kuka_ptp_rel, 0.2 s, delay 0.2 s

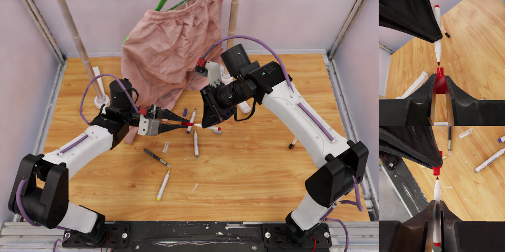R joints 32 95 98 -62 -34 -2, 260 -32 260, 6 70 -71, 71 -53 -46, 8. L joints -21 84 49 16 78 53, 270 28 234, -16 -98 -7, -80 17 -57, 13. Camera -171 -9 979, 50 3 -86, 0 -100 -3

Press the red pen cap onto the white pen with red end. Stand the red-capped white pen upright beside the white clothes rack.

R: GRIP(0.0)
L: PTP_REL {A1 -0.70, A2 0.36, A3 1.24, A4 -2.03, A5 -0.19, A6 -0.33}
L: GRIP(0.0)
